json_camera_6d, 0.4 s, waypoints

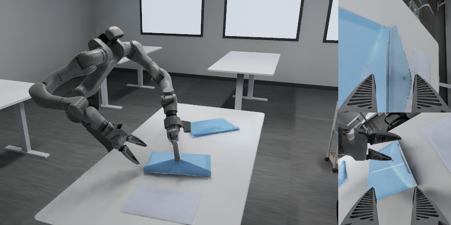R -146 214 1620, 71 60 37, -27 72 -63, 102. L 44 249 1583, 12 93 -35, -10 -34 -93, 101. Camera 838, 0 -94 -34
{"right": {"position": [-0.146, 0.214, 1.620], "rotation": [0.648, -0.346, -0.679, -0.274, 0.725, -0.632], "gripper": 0.102}, "left": {"position": [0.044, 0.249, 1.583], "rotation": [0.987, -0.149, -0.054, -0.102, -0.340, -0.935], "gripper": 0.101}}

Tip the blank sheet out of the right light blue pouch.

{"right": {"position": [-0.160, 0.208, 1.618], "rotation": [0.619, -0.329, -0.713, -0.291, 0.747, -0.597], "gripper": 0.103}, "left": {"position": [0.042, 0.247, 1.580], "rotation": [0.987, -0.152, -0.058, -0.108, -0.345, -0.932], "gripper": 0.102}}
